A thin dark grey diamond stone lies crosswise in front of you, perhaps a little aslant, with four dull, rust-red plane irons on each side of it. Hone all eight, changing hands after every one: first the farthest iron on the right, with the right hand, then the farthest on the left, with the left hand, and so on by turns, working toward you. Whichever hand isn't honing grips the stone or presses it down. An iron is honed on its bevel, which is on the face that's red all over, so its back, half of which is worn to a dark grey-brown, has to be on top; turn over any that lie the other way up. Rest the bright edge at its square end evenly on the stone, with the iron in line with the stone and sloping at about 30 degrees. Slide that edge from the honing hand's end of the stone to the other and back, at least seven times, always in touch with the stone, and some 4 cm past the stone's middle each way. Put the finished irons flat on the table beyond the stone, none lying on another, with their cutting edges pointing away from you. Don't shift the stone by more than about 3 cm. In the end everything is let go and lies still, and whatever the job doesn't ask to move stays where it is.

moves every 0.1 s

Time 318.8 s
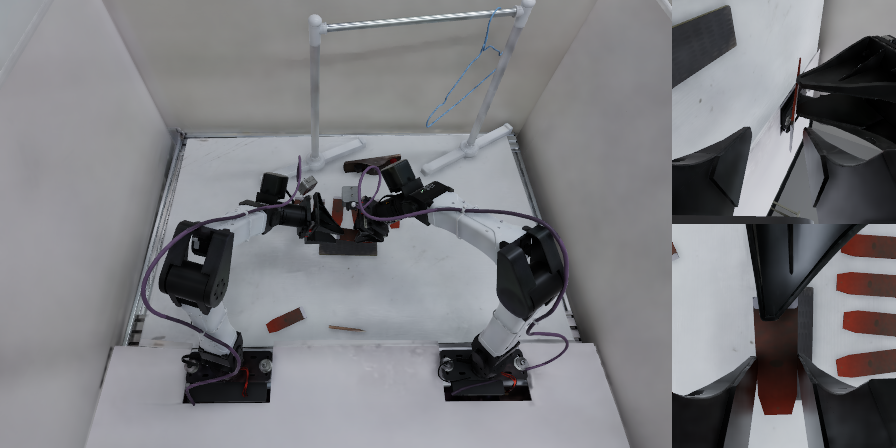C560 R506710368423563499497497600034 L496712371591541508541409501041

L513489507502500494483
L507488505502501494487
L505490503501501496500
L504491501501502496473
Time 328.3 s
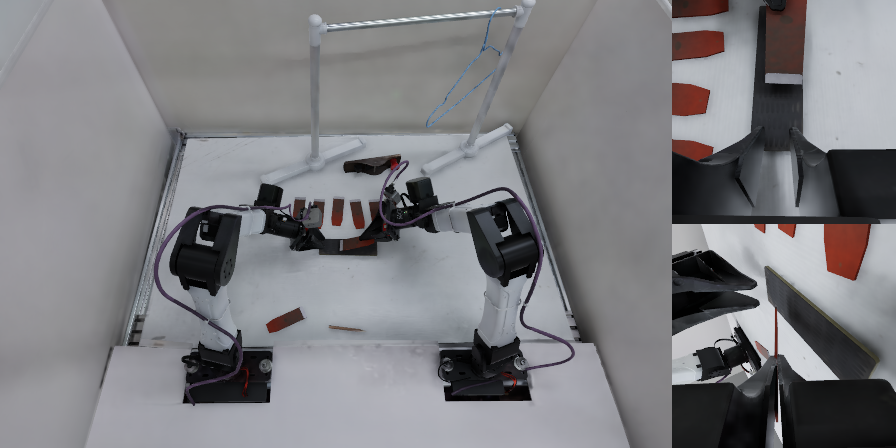C560 R511728376412547508547588498002 L487732377591541498499497400020

R522501497501493504498 L496507502501501500500
R532504499501492505498 L496510502
R539508502500493504498 L496513501
R537516496498495503498 L497513500
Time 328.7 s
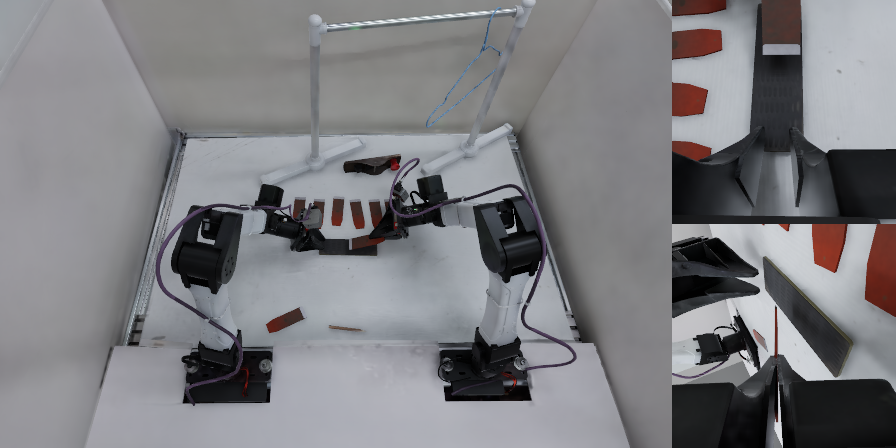C560 R519728378410544505544590502002 L487733377591541497498497400020

R532520486496496502498 L497512500
R524517483496497502498 L497511501
R520514484496498502498 L497512501
R517517488497499498498 L497513501
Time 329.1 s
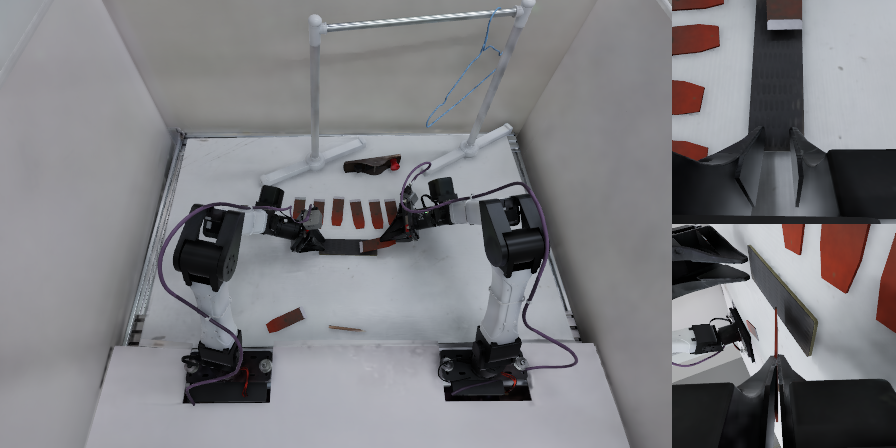C560 R525731377409542503542591502002 L487735377591541496497497400020

R517522492498500494498 L497513500
R506520500500502492498 L497512500
R496517507502504490498 L497512499
R486514508501505491498 L497511498
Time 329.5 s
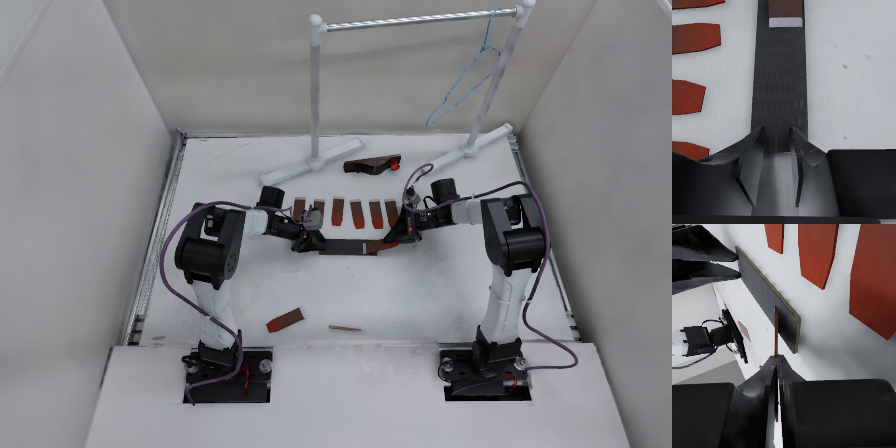C560 R527733377411545504545589502002 L487736377591540496497498400020

R480511507501504492498 L496512498
R476510505501504492498 L496512497
R476510504501504492498 L495512497
R477510505501505492498 L495511496
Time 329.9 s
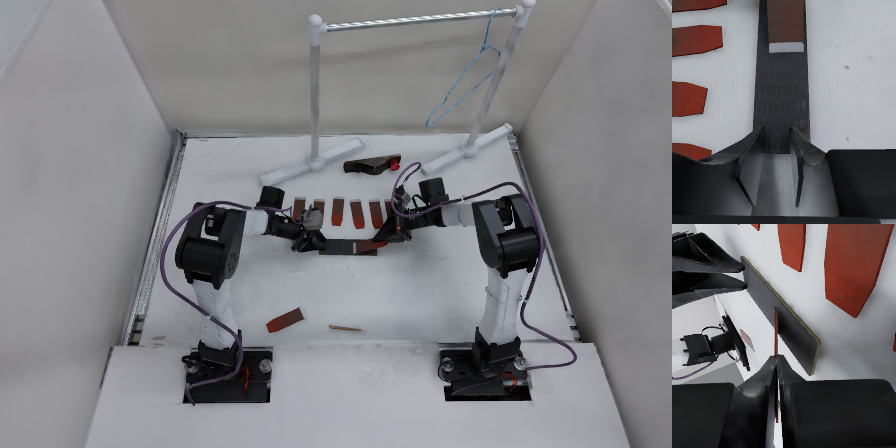C560 R520733377412547504547588502002 L488736378592540497497498400020

R477510504500506493498 L495510496
R477510504500507493498 L495509496
R477510504500507493498 L495509496
R478510503500508493498 L495509496
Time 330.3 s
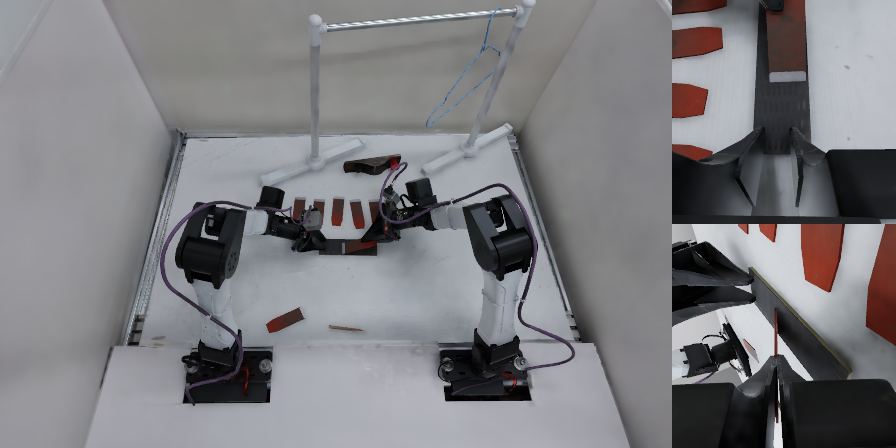C560 R511733377413549506549587502002 L488736378592539496496499400020

R478510503499509493498 L495509496
R479510502499509493498 L495509496
R479510501499509493498 L495509496
R502512500498505494498 L495509496
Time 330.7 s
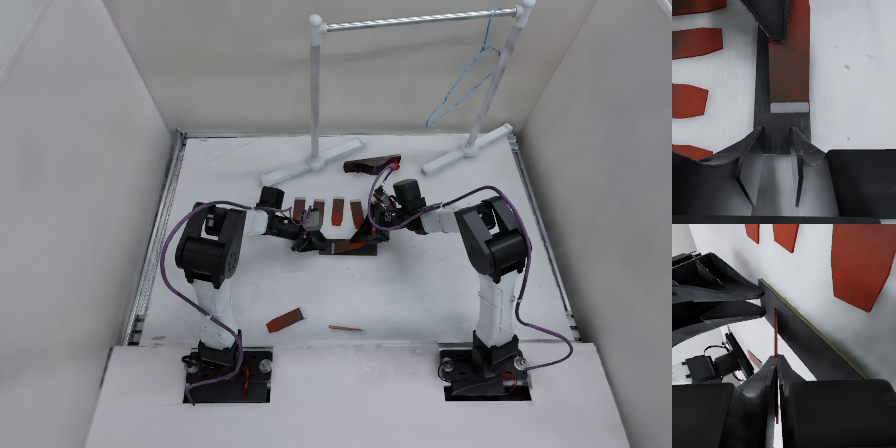C560 R504732377414550508551586500002 L488736378592539496496500400020

R524515498498501495498 L495509496498499502500
R535516498498499495498 L496509496497499503500
R546515496498497497498 L496509496497499503500
R552515496499497497498 L496509496497499504500
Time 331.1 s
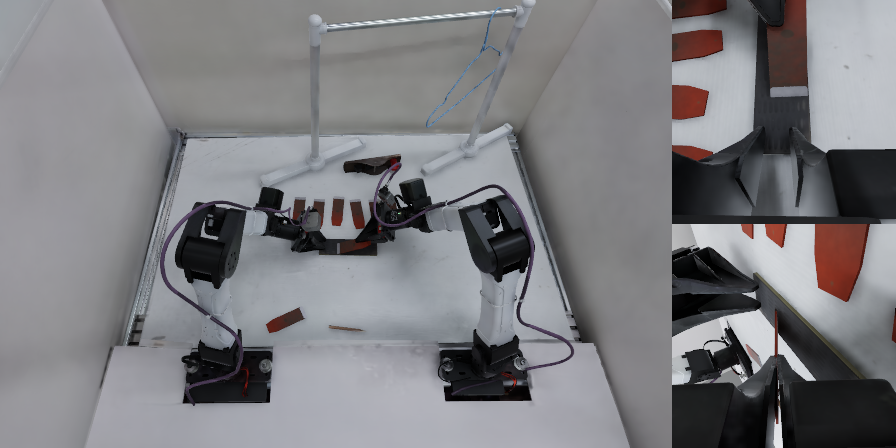C560 R510733377413549506549587501002 L488736378593538496495501400020

R552514496500497498498 L496508497497499504500
R554514494500498498498 L496508497497499504500
R554513492500498498498 L497508497497499503500
R543513491 L497507497497499503500
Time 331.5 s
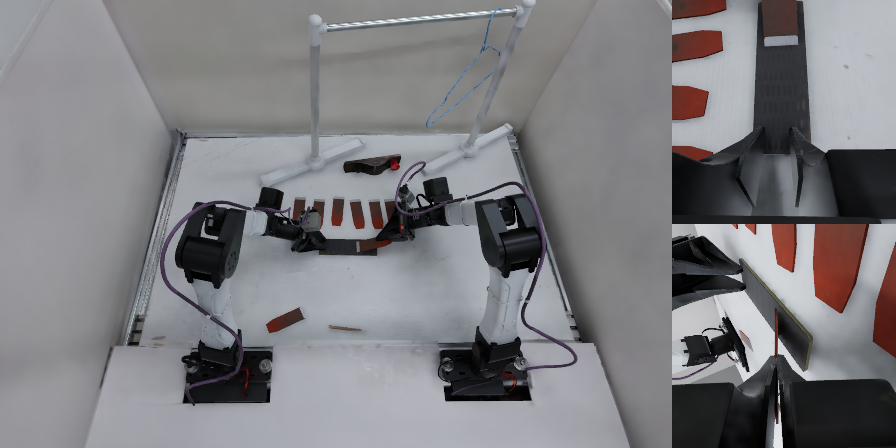C560 R524733378411546506546589502002 L488736378593537496495502400020

R520512494500500496498 L497508497497499503500
R498512498501501494498 L497507497497499503500
R485511500501501493498 L497508497497499503500
R478511500500502493498 L497507497497499504500
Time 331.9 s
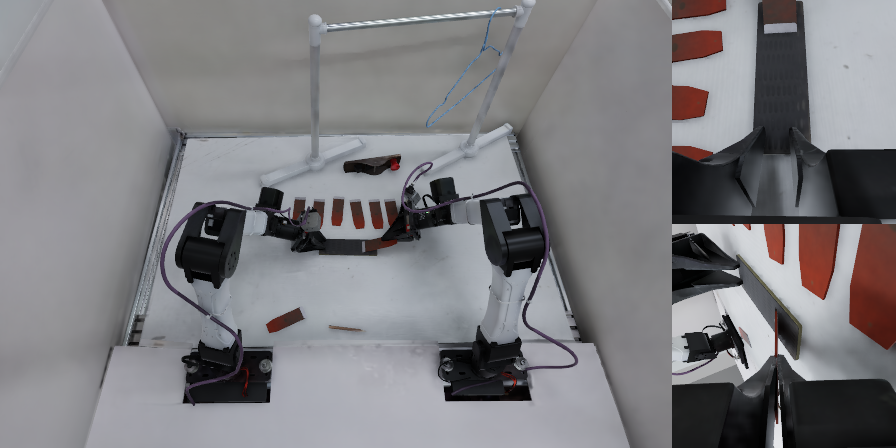C560 R525733378411546506546589502002 L488736378593537496495502400020

R476511500500503493498 L497508497497499504500
R476511502500504493498 L497508497497499504500
R478511503500505493498 L497507497497499504500
R478510502499506493498 L496507497497499504500
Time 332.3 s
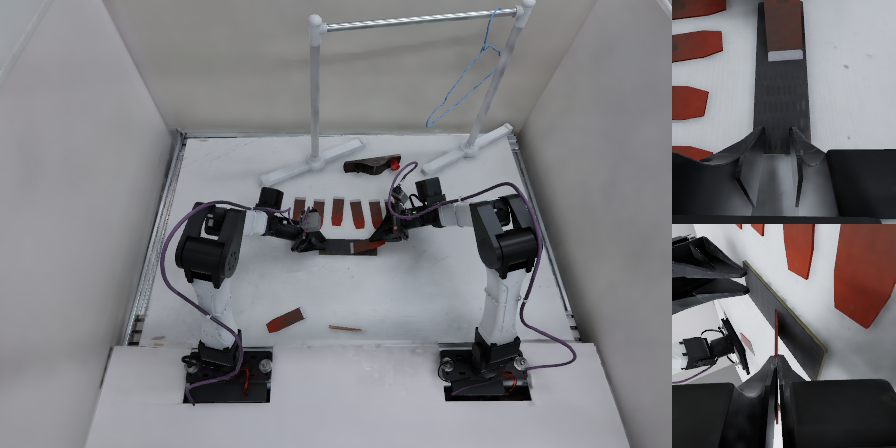C560 R517733378412547505548588503002 L488736378593537496495502400020

R478511502499506493498 L496507497497499504500
R478510502499507493498 L497508497497499504500
R477510502499508493498 L497508497497498504500
R477510502499508493498 L497508497496498504500
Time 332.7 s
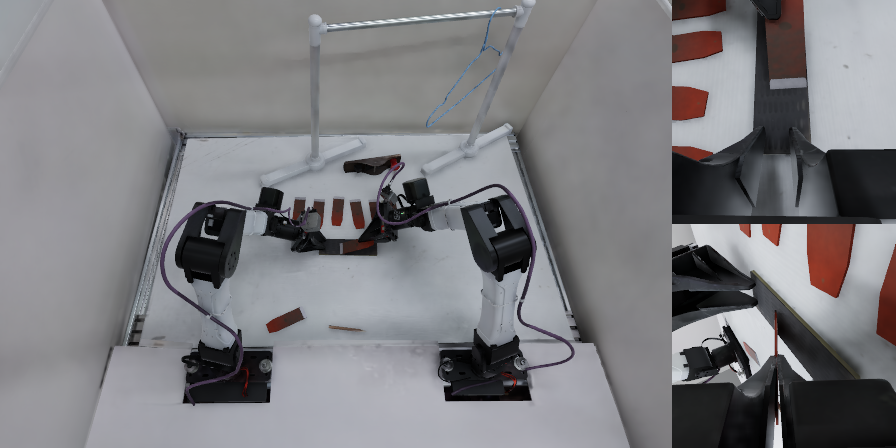C560 R509733377413549507549587502002 L488736378593537496495502400020

R478510502498509493498 L497508497496498504500
R480510501498509493498 L497508497497498504500
R502512500498505494498 L497508497497498504500
R524515498498501495498 L497508497497498504500
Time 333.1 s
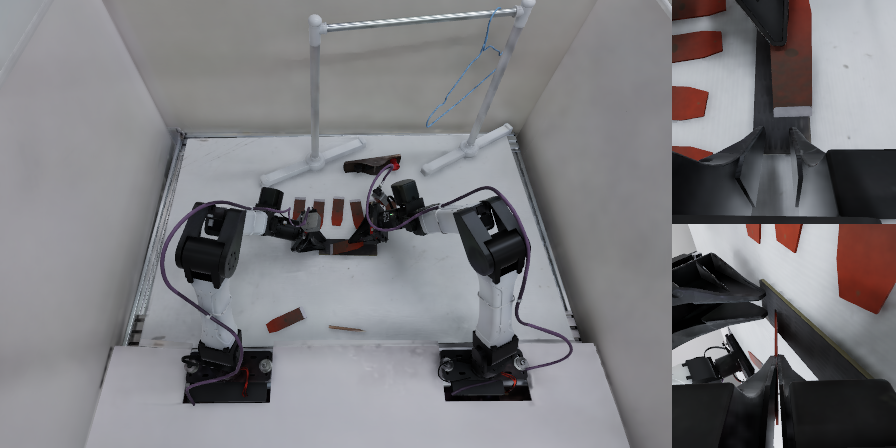C560 R503732377414551508551586500002 L488736378593537496495502400020

R534515498498499496498 L497508497497498504500
R545515496498497497498 L496508497497498504500
R552515497499497498498 L497507497497498504500
R552514495500497498498 L497508497497498504500
